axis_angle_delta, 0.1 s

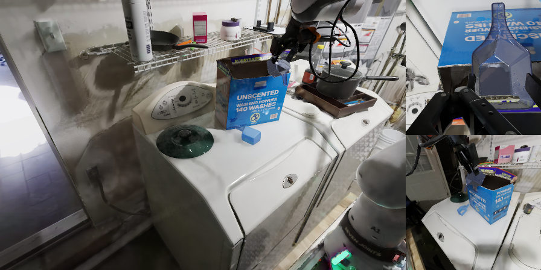R 505 -211 317, 39 -14 -91, 32 95 -1, 62. Camera 6 528 555, 66 -48 -58, -59 -81 1

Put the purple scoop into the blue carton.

position: 4.1 -1.4 4.9; rotation: 0.11 -0.99 0.00 1.9; gripper: 2.2
